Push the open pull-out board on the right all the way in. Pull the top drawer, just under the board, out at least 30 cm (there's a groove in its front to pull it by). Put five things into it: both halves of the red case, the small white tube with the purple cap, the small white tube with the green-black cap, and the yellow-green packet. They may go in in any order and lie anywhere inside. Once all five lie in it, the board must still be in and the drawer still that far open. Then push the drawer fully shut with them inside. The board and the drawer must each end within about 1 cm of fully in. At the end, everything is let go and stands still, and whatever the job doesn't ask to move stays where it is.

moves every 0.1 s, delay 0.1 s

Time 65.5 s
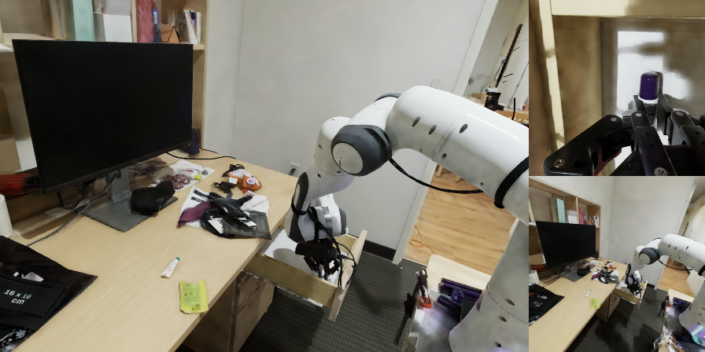C525 R575700476520597489413523543017e561543414

R495499508
R495498508
R495498507
R497498506
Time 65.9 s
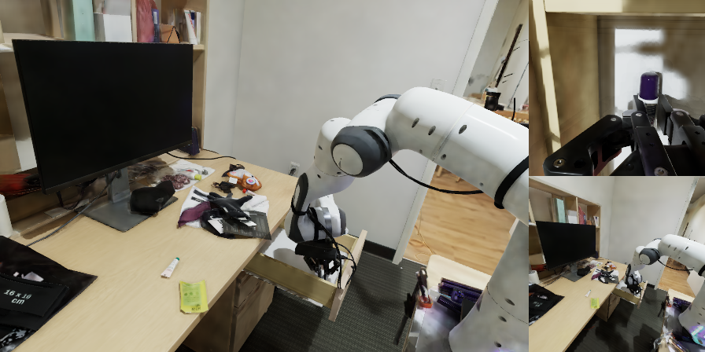C525 R574700477520598490413522544017e561543414

R498499503
hold
hold
hold
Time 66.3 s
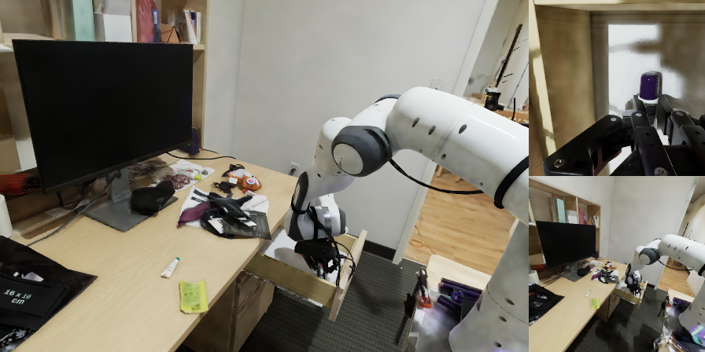C525 R574700478518598491413521545017e561543414

hold
hold
hold
hold
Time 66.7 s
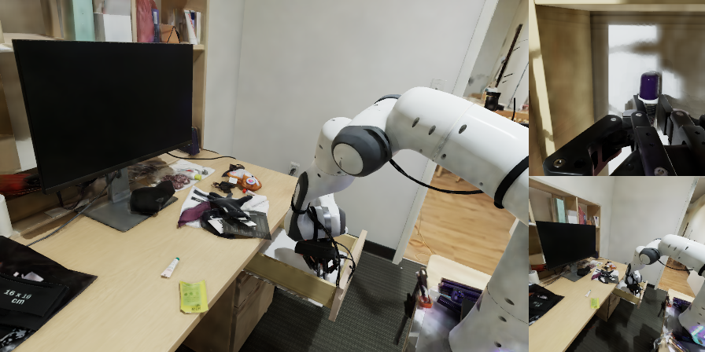C525 R573700478518598491413520544017e561543414

R500499500499500500515
R500499500499500500515
R500499500499500500515
R500499500499500500507
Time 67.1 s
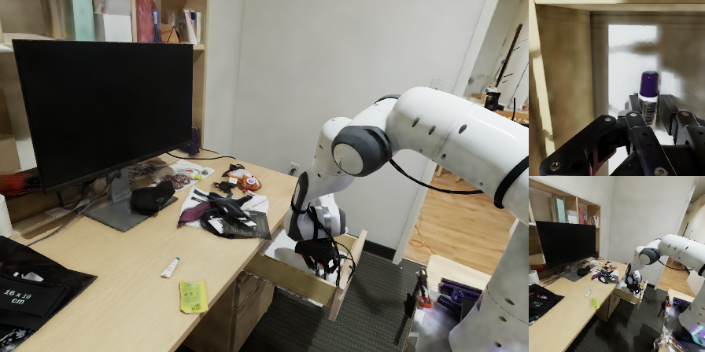C525 R573700478518598491413520544032e561543414

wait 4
R500499498
R500499498
hold
R501485499
